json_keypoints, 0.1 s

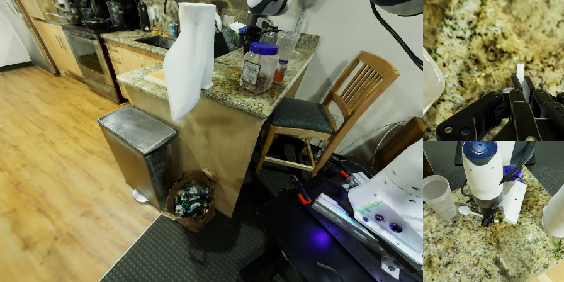R 744 -1 40, 0 4 -100, 95 -32 -1, 9. Camera 20 599 325, 64 -38 -67, -46 -88 6
{"arm": {"points": [743.4, -6.3, 160.3, 730.2, 3.5, 40.6, 757.5, -5.7, 40.3]}}

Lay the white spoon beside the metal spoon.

{"arm": {"points": [744.7, -6.9, 142.9, 737.1, 1.6, 23.0, 756.4, -4.9, 23.0]}}
